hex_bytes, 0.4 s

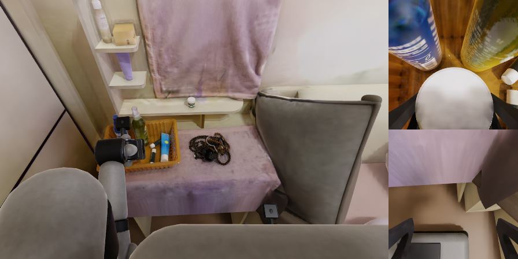R 225 701 217, 1 74 67, 100 0 -1, 89. L -223 552 429, -8 77 63, 99 -1 14, 63. Base. Camera 589, 0 72 70, 100 0 0

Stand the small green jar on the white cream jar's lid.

80080080080080080003A78E7F98347F67C47F21C6800800800
